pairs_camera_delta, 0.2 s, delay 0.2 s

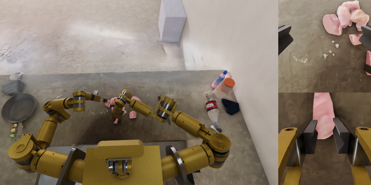R -187 235 1301, -18 45 88, 94 35 1, 21. L -305 54 1234, 7 12 99, 97 24 -10, 90. Camera 1265, 2 -50 -86

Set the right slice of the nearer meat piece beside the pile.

R: position x=+17 y=-29 z=-35 rotation rx=+1.1 ry=-1.3 rz=-1.8 grip=-8 | L: position x=+0 y=+0 z=+0 grip=+1
